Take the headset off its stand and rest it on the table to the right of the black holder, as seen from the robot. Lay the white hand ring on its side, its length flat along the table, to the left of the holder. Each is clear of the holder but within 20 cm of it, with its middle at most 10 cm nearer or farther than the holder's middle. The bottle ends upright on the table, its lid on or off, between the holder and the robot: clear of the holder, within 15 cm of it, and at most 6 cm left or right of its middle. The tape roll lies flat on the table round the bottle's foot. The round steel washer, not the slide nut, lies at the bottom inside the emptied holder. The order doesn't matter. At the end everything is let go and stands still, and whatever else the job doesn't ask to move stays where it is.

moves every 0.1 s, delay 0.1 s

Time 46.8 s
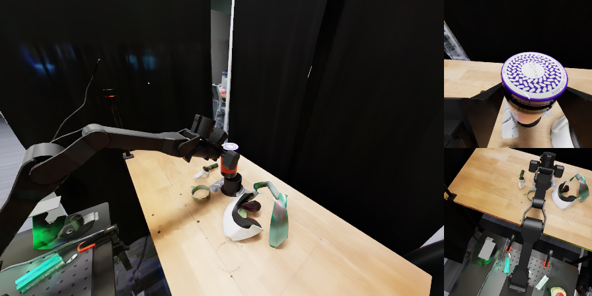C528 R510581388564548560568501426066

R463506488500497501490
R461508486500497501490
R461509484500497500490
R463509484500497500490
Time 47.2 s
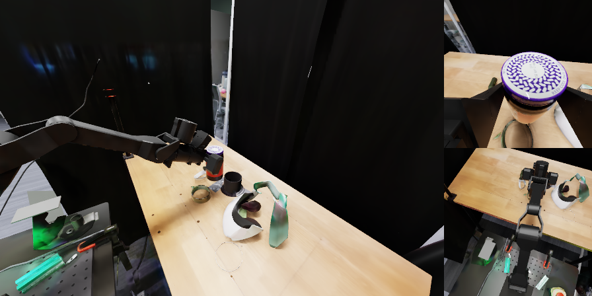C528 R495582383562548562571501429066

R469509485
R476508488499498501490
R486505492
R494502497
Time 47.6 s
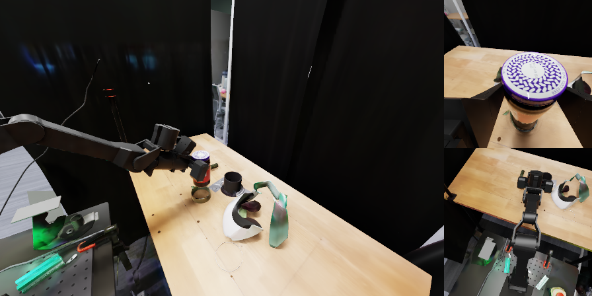C528 R483585377560548564573501431066

R499501499
hold
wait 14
R500506500
R500510500
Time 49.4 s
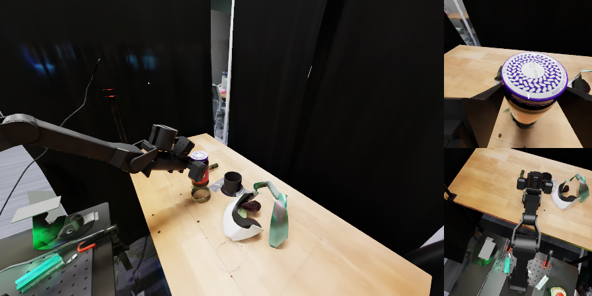C528 R482585377559549564573501432066

R500514500
R500514500
R501513500
R501512500
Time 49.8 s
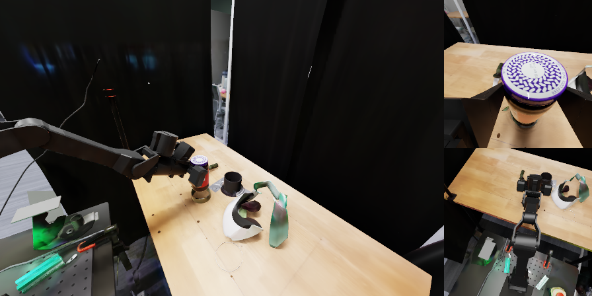C528 R482590376559549564573501432066

R500508500
R500506500
R501508500
R501508500
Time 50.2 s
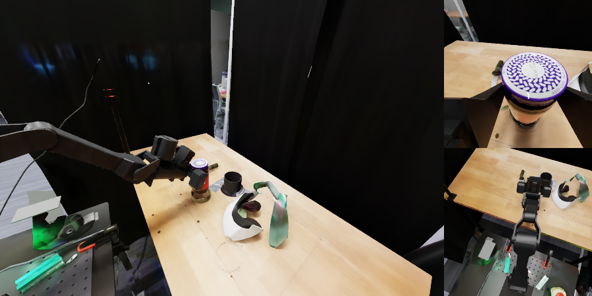C528 R482594377559548564573501432066

R501507500
R500506501
R501504500
R500505500
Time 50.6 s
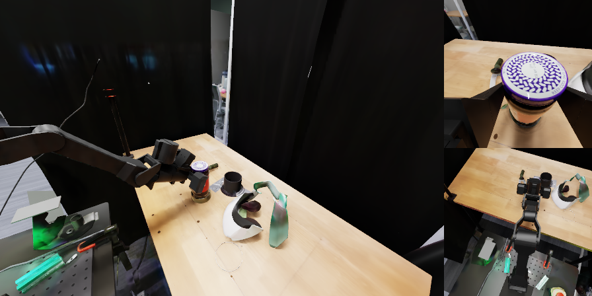C528 R482596377559549564573501432066

R500505499
R500506500
R500506500
R501505500
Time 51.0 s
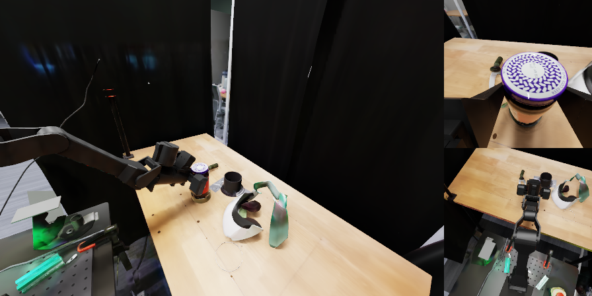C528 R482598377559549564573501432066

R501504500
R500505500
R500504500
R500504500
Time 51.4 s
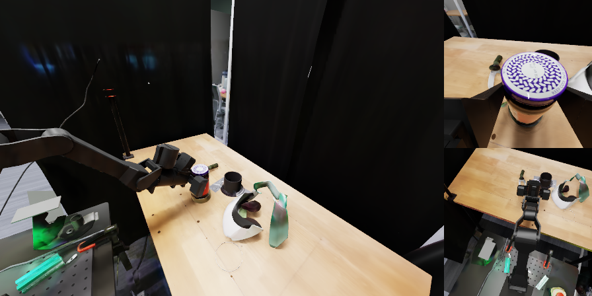C528 R482600377559549564573501432066

R500505500
R500506500
R500505500
R500504500
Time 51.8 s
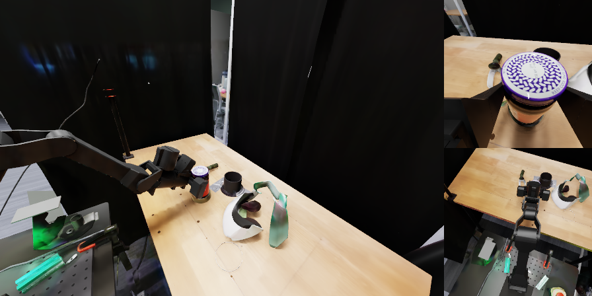C528 R482602377559549564573501432066

hold
hold
hold
hold
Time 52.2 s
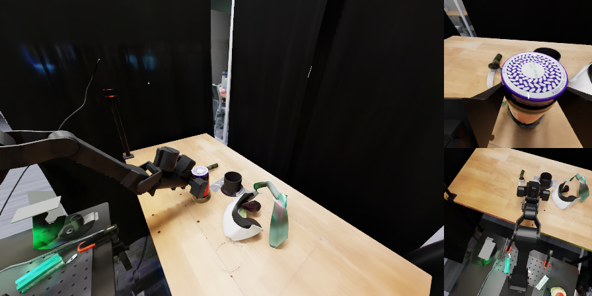C528 R482602377560548564573501432066

R500501499500500500521
R500501500501500499521
R500502500500500500520
R499502500
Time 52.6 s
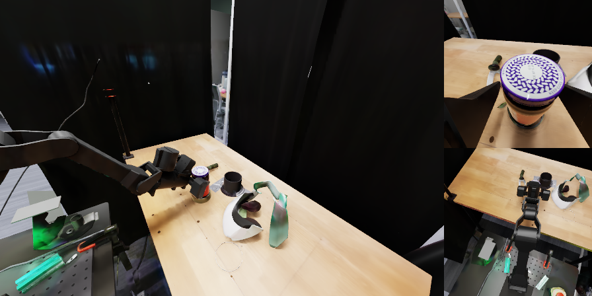C528 R483602377560547565573501432085

R500502499
hold
hold
hold
